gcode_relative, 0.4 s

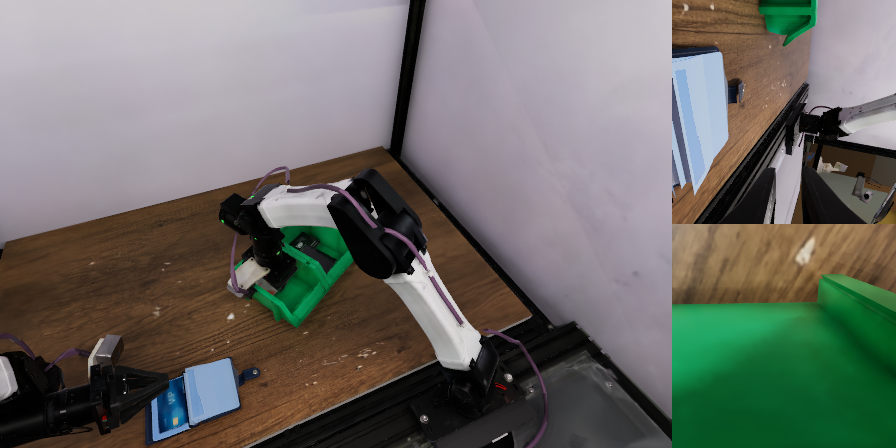R 387 -55 21, 8 4 -100, 85 52 9, 53. L 202 173 103, 3 -96 -27, 3 -27 96, 12. Camera -117 0 707, 64 -27 -72, -39 -92 0

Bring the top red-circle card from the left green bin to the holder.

T1 G91 G1 X0.2 Y0.1 Z0.6 A-0.2 B0.0 C0.1 S66.2
T2 G91 G1 X0.0 Y0.0 Z0.0 A0.0 B0.0 C0.0 S12.0
